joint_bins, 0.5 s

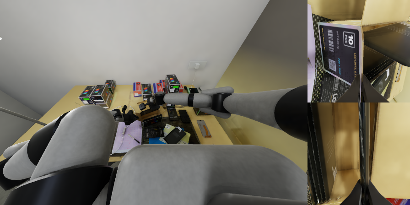R joints -50 9 -76 -80 -24 39 -53, 525 71 153, 23 11 -97, 88 41 25, 5. L joints -1 64 -24 -107 112 34 4, 449 186 126, 43 -64 -64, 22 -61 76, 2. Torso joints 710. Base. Camera 64 58 702, 69 0 -72, 0 -100 0

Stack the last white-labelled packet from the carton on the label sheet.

108 158 125 72 140 141 129 0 129 129 128 127 129 126 127 0 128 128 128 128
